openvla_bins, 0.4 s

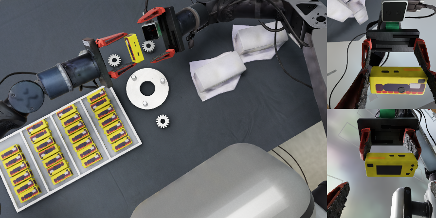R -28 -153 651, -66 51 -55, 28 85 45, 85. L -78 -131 645, 82 -46 36, -28 -85 -45, 60. Camera 919, 0 -18 -98

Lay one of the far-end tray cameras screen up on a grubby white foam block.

123 131 125 128 128 128 254 128 128 128 128 128 128 138
